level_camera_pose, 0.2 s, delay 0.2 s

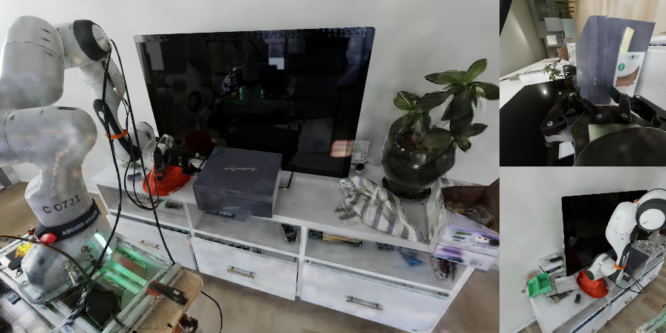R -230 563 896, 95 23 -20, -20 97 13, 71. Camera 695, -3 54 84, 100 6 0
R442641474595523480480597513071

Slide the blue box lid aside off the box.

R443642473594526479477596514032
